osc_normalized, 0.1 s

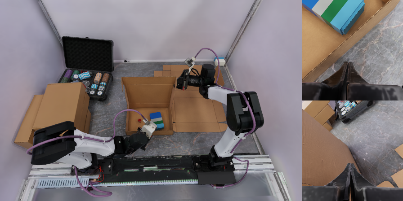R 391 -105 184, 33 94 -12, 77 -34 -54, 0. L 141 25 35, 60 -56 -57, -69 -73 -1, 0. Camera -160 26 866, 54 -2 -84, -3 -100 1

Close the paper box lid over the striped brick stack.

[0.001, 0.018, 0.000, 0.000, 0.000, 0.000, 0.99, 0.000, 0.000, 0.000, 0.000, 0.000, 0.000, 1.00]
